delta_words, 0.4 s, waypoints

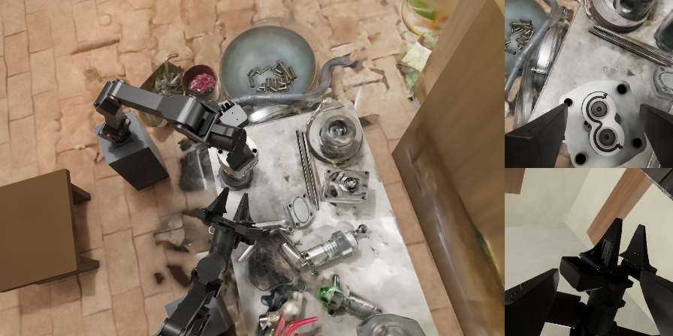R -45 1036 237, 25 -29 92, -73 56 38, 62. L -40 1035 386, 44 87 22, 55 -7 -83, 57. Camera 1295, 0 96 28, 100 0 0

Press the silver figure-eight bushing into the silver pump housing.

done
